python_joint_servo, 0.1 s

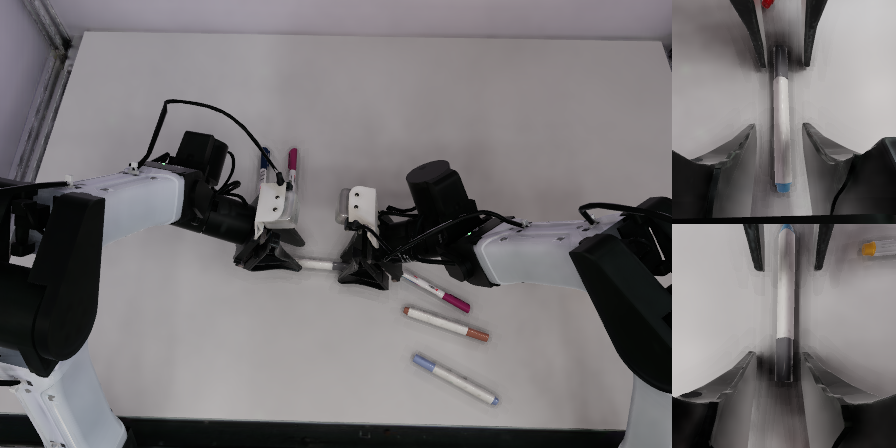R joints 34 116 56 18 -46 -30, 304 34 22, 2 89 -46, 100 -4 -4, 31. L joints -12 111 60 -27 62 75, 315 108 39, -8 -89 -45, -100 8 1, 30. Camera -21 40 780, 46 1 -89, 3 -100 0
right.servo_j([0.592, 2.030, 0.986, 0.309, -0.805, -0.530])
right.gripper.move(0.031)
left.servo_j([-0.203, 1.938, 1.049, -0.479, 1.078, 1.318])
left.gripper.move(0.030)

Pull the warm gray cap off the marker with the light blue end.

right.servo_j([0.593, 2.049, 0.966, 0.380, -0.785, -0.519])
right.gripper.move(0.032)
left.servo_j([-0.201, 1.968, 1.035, -0.449, 1.085, 1.323])
